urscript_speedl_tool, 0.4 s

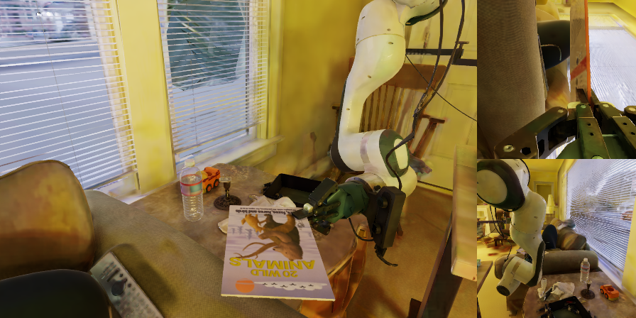R 115 342 491, -86 -4 -51, 4 -100 1, 5. Camera 544, -1 40 91, 100 1 0

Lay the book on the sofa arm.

speedl(in_tool([0.069, -0.005, 0.095, 0.00, 0.02, 0.00]), a=5)
rq_move(255)
